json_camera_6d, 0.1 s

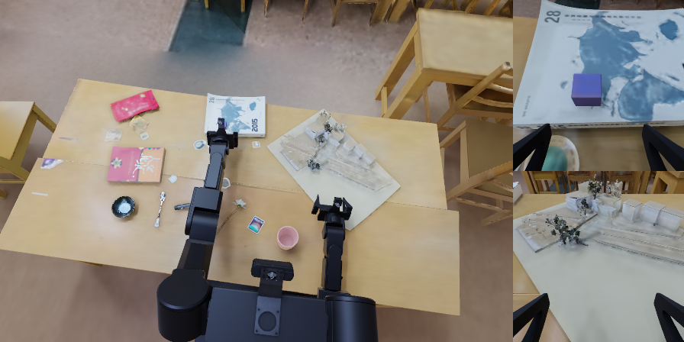R 297 112 1238, 10 -70 71, 99 11 -3, 99. L -144 -167 1376, 3 -48 87, 100 4 -1, 84. Camera 1250, 2 -40 -91
{"right": {"position": [0.297, 0.112, 1.238], "rotation": [0.056, -0.705, -0.707, 0.993, 0.114, -0.034], "gripper": 0.099}, "left": {"position": [-0.144, -0.167, 1.376], "rotation": [0.026, -0.874, -0.486, 0.999, 0.036, -0.012], "gripper": 0.084}}

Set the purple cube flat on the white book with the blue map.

{"right": {"position": [0.297, 0.112, 1.238], "rotation": [0.056, -0.705, -0.707, 0.993, 0.114, -0.034], "gripper": 0.099}, "left": {"position": [-0.151, -0.174, 1.328], "rotation": [0.028, -0.844, -0.536, 0.999, 0.038, -0.007], "gripper": 0.085}}
